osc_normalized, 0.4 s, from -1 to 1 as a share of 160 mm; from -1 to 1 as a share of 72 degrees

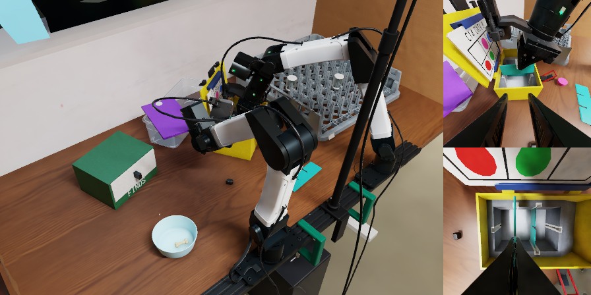R 393 3 123, 30 18 -94, 52 -85 1, 3. L 345 110 164, 45 -79 -42, -87 -49 -1, 30. Camera -356 698 881, 58 -48 -66, -63 -77 0

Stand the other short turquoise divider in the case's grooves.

[0.008, 0.009, -0.062, -0.007, 0.009, 0.000, 1.00, 0.000, 0.000, 0.000, 0.000, 0.000, 0.000, 0.37]
